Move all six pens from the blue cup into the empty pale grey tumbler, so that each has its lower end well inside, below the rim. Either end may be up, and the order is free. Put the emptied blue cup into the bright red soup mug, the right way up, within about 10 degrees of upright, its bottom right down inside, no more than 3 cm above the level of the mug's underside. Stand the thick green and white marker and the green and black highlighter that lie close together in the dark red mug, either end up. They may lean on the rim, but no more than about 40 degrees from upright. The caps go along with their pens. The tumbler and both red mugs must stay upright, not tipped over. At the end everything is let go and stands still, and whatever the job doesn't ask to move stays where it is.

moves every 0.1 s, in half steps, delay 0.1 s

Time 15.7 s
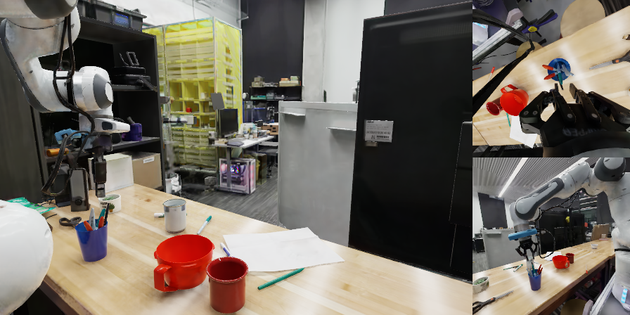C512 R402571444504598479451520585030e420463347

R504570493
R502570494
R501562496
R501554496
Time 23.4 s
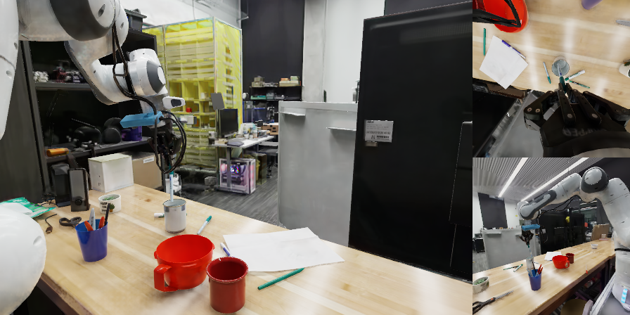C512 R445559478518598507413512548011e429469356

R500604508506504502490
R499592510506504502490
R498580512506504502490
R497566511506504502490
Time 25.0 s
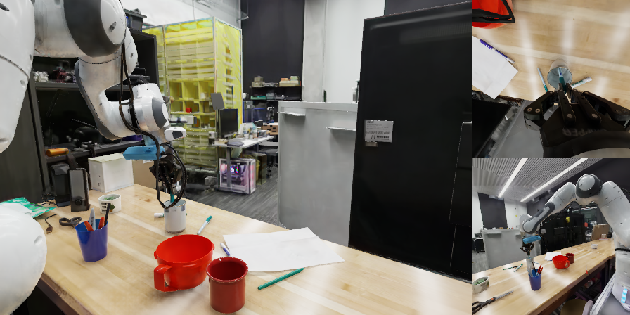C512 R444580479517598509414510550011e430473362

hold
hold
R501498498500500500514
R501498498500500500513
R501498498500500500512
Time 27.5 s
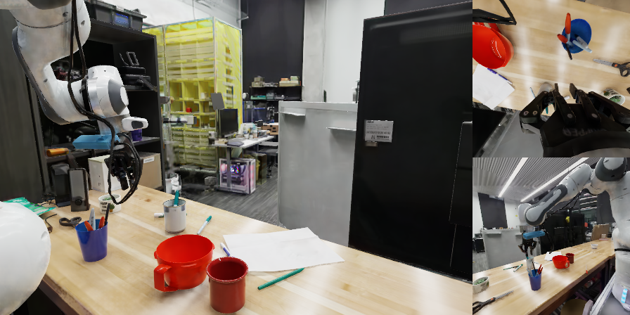C512 R413570454510599505411507545030e422461341

R435494418494500507500
R463494449496500505500
R481496471
R490498484
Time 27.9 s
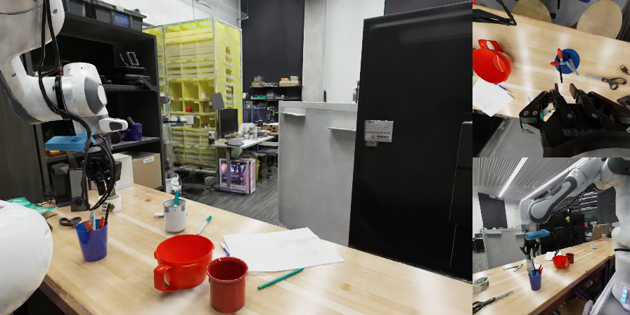C512 R406570444509600503411507544030e420458334

R490498493
R491498495
R492498498
R494496498
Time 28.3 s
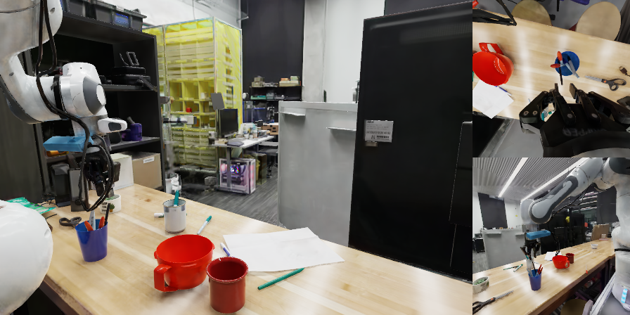C512 R405570444508600503411506545030e420458333

R496498499
hold
hold
hold
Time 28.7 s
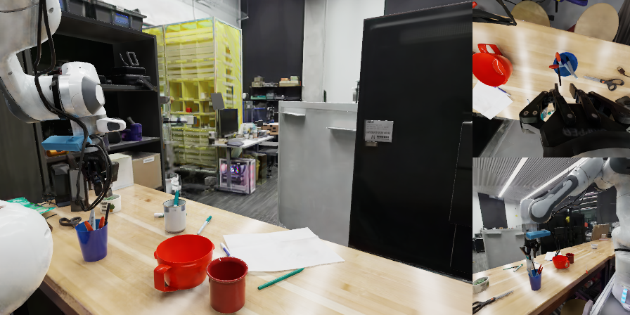C512 R405570444508600503411505545030e419458333

R504498499
hold
hold
hold
hold
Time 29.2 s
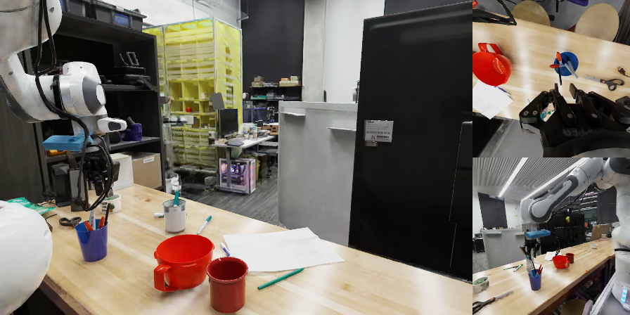C512 R405570444508600503411506545030e419458333

hold
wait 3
R502520501
R502540501
R504558501
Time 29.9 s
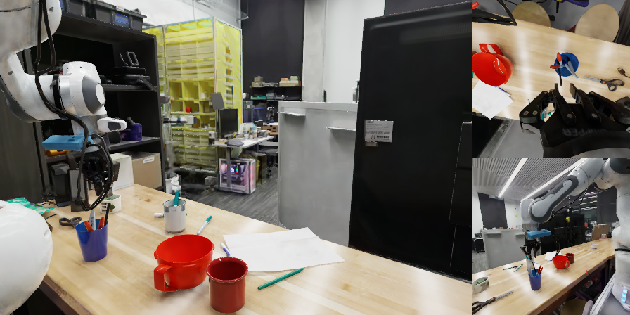C512 R405570443508600502411506545030e420458333

R505572506502500499500
R505574512
R506572516
R506554516507502498500
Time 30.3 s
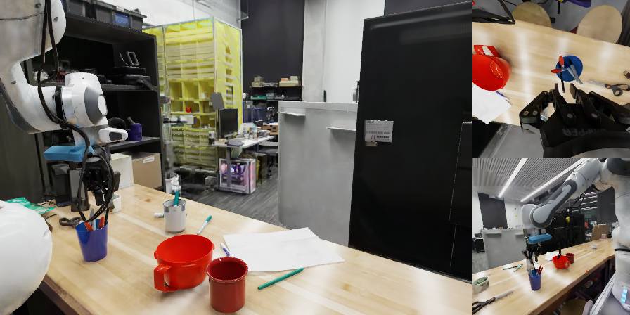C512 R406578441507600501410506544030e420459336

R503536518507502498500
R504522516507502498500
R502514515505502497500
R502512513505502497500
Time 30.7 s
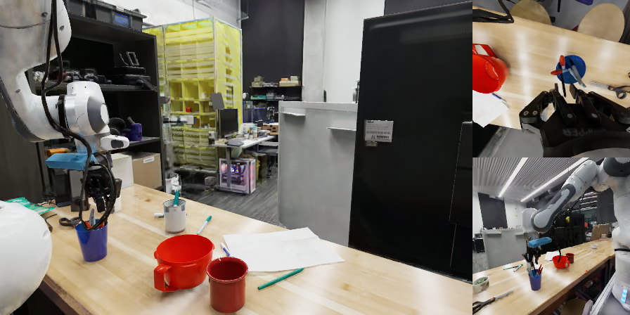C512 R406581442507600501410506544030e420459338

R502512513505502497500
R502512513
R502512509
R501508504
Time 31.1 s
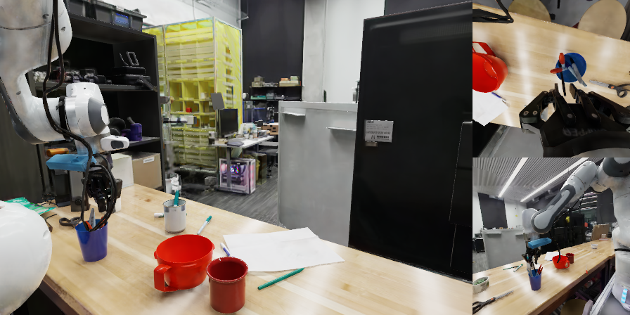C512 R406582443508600503411506545030e420459339

R499504502
hold
hold
R498496499
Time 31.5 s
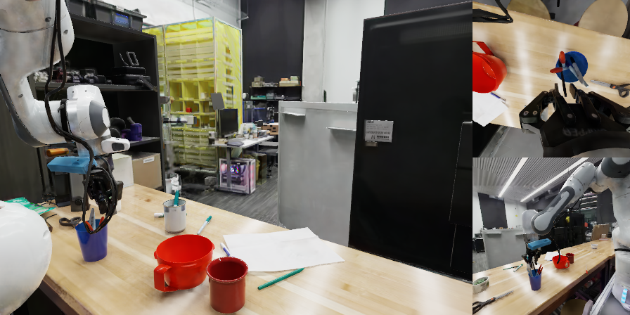C512 R406583444508600503411506545030e420460340

R498496499
hold
hold
hold
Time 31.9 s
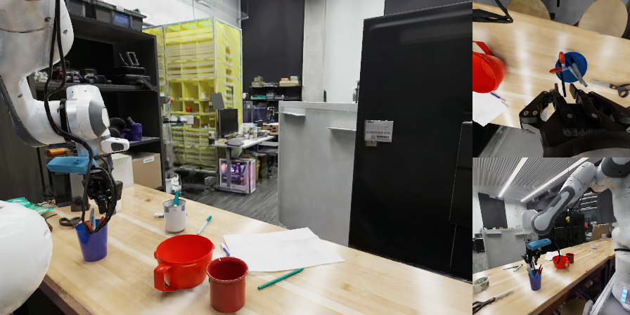C512 R406583443508600503411506545030e420460340

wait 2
R500496500500500500470
R500496500500500500470
R500496500500500500473
R500498500500500500483
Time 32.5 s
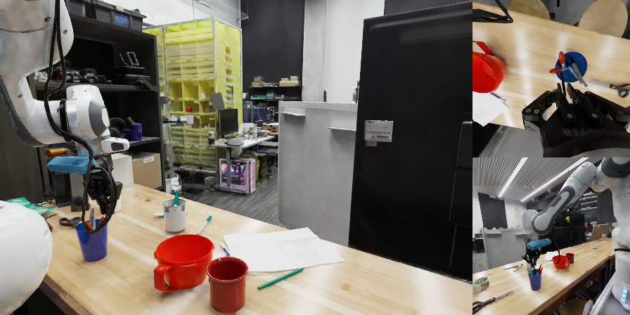C512 R406583444508600503411506545013e420460339

R500498500500500500492
R500498500500500500493
R501500498500500500493
R501500498500500500493
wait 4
R501480502
R502458507
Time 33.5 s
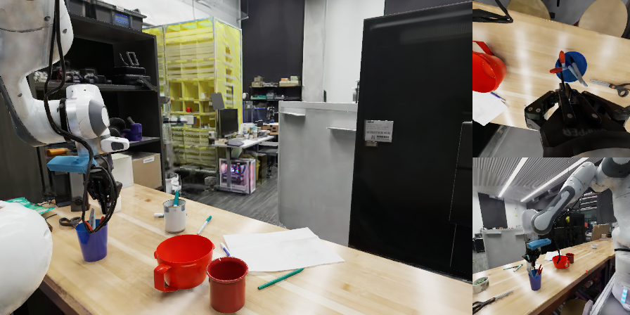C512 R406583444508600503411506545007e420459339

R504424514
R506398516
R502364513500496500494
R500340506501490502493
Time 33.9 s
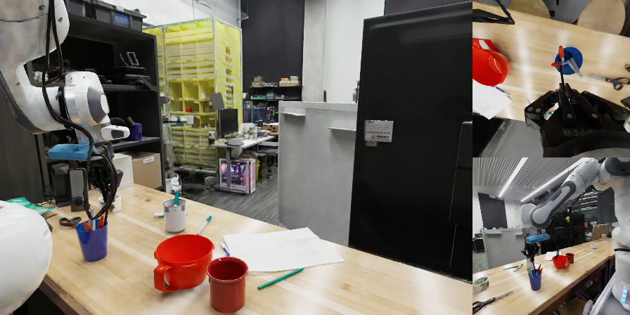C512 R407570447510599505411506546007e420458334

R530348526504484501494
R561366547506478502493
R599414575506476500494
R621458597506474502493
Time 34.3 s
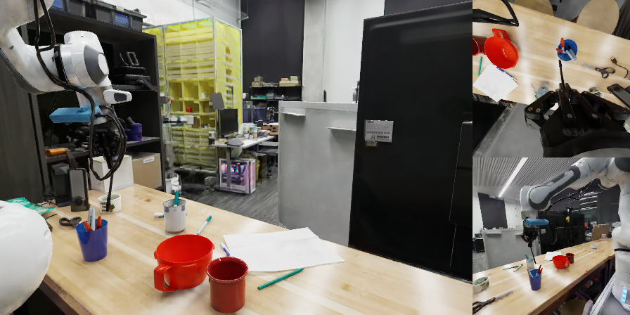C512 R414547453511599512408505539007e420457329

R634498611504474501494
R636524624506474502493
R624534629508474502493
R613538626508474502493
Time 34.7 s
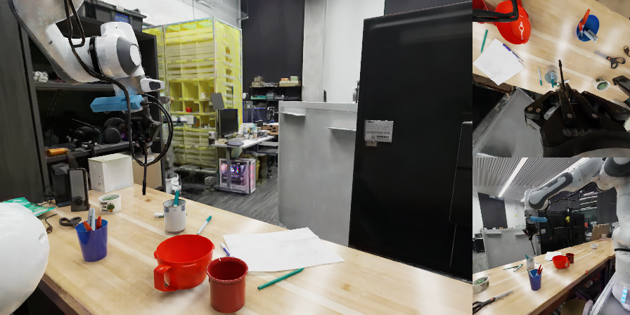C512 R436544466511598518404506529007e424459336

R584530604506480502494
R560524587505484504494
R530516561505488504493
R510512543503490505494
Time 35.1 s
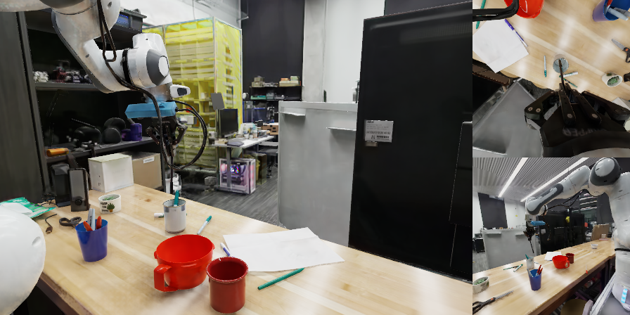C512 R448547476511597521403506522007e428462345

R502510530503492505493
R499508523501494504493
R499510518501496504494
R499512516501496504494
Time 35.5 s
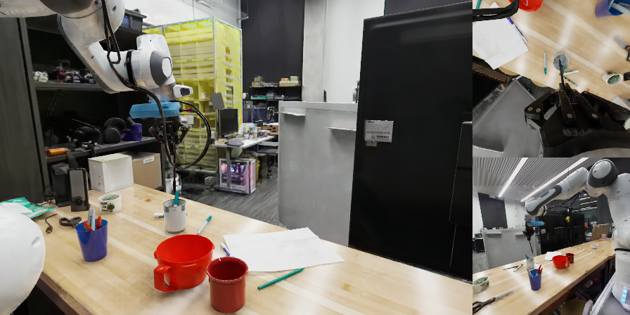C512 R448547478510597522402505521007e429463347

R500512515
R502510513
R502504509
R499500504
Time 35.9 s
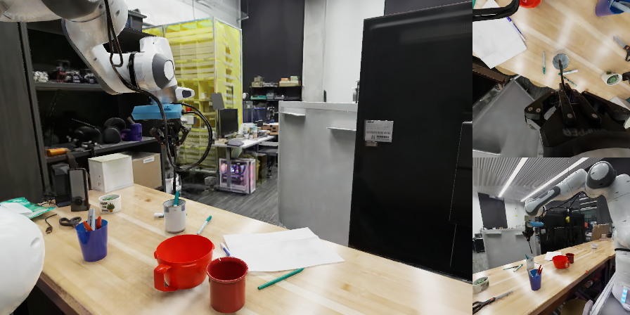C512 R448549480508597521402504520007e429464348

hold
R499496498
R499498498
R501498496
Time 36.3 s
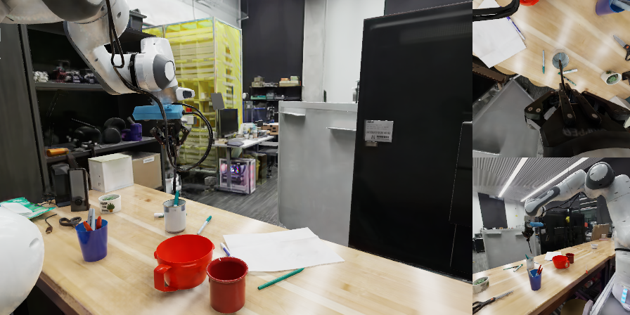C512 R448549481508597522402504519007e429465349

R501498496
R499498496
R499498496
R499498496
R499498496
R500520494
R500540494
R500580492501500498494
R500612492
R502624494
R504620495
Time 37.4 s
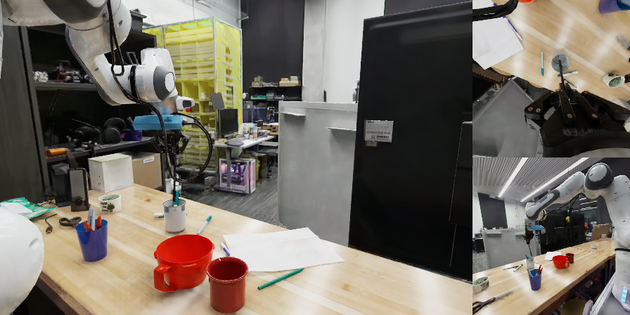C512 R447560480507597522402503519007e430466351

R507600498
R509582498500502494494
R509566498500502494494
R507556498500502494494
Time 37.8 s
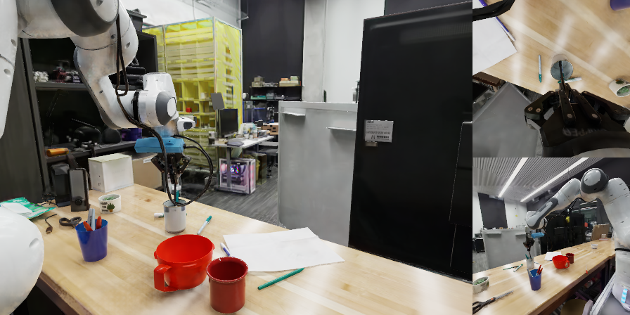C512 R447574480507597522402503518007e431468355

R507540498500502494494
R505526497
R505514497
R505508497
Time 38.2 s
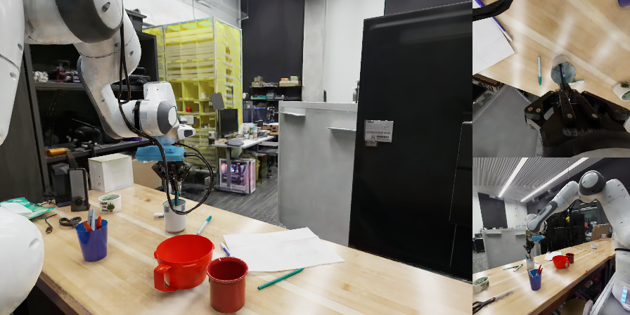C512 R447578480507597522402503518007e431470357

R505508497
R505508497
R503508497
R499506498
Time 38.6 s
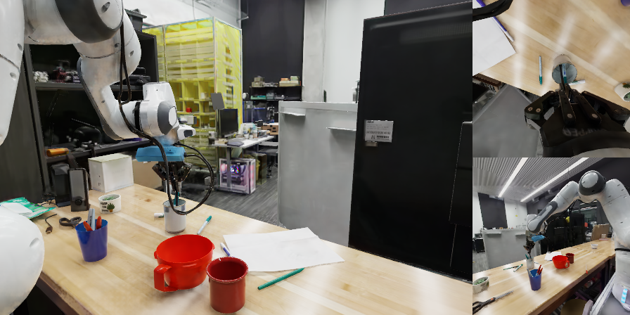C512 R448578480509597522402505519007e431470357

R499504498
hold
hold
hold
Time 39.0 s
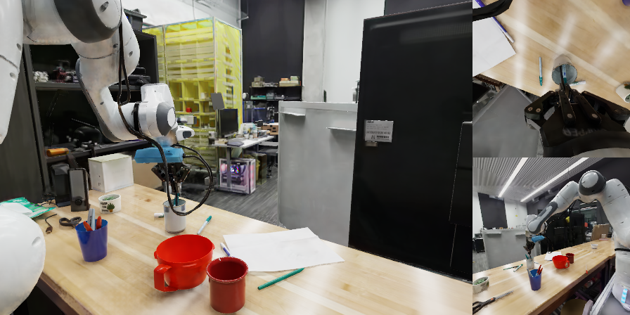C512 R448579479510597522402505519007e431470357

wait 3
R500500500500500500517
R500500500500500500517
R500500500500500500516
R500500500500500500507
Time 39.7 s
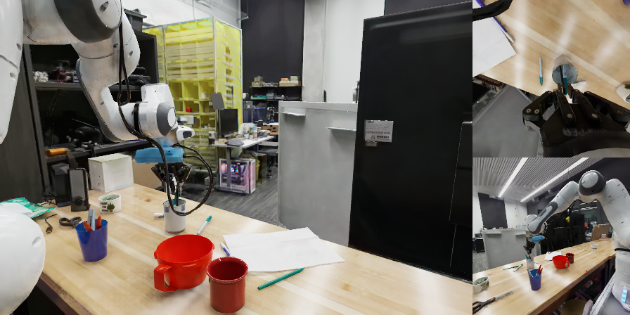C512 R448579479510597522402505519024e431470357

hold
hold
hold
hold
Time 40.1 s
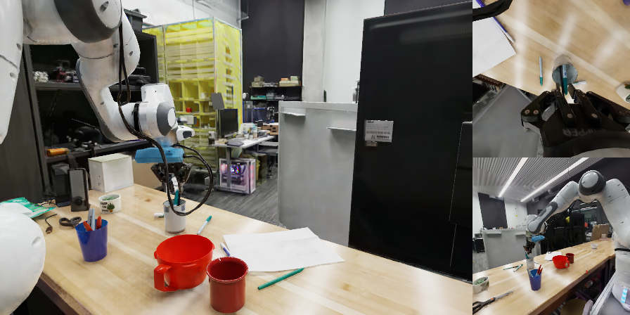C512 R448579479510597522402505519024e431469357

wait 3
R495476494503498505500
R493454489504496507500
R466444452508494515506
R440438415512490522507
R416454375515486525505
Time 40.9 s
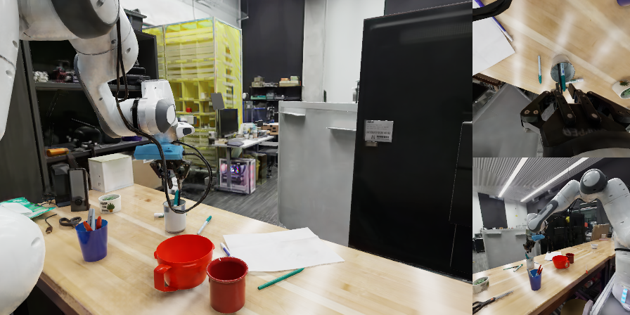C512 R445574478504597526402500518030e430466351

R404470346517484526500
R399484330517484526500
R400492324516484524500
R404494325518486522500
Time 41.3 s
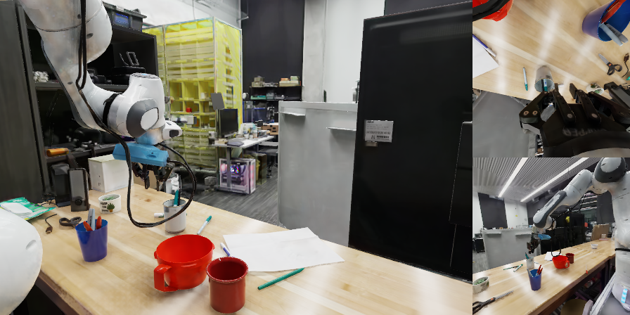C512 R429572459487593533402483511030e425459335

R405494330519486520500
R409498343519486520500
R413500357518486518500
R435498389517488513500
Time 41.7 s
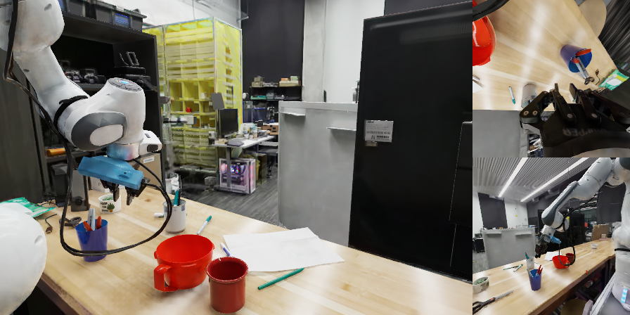C512 R414574437474588539405470504030e420455318

R452496417514490510500
R473490450510494507500
R485488475509496505500
R492486491508496502500
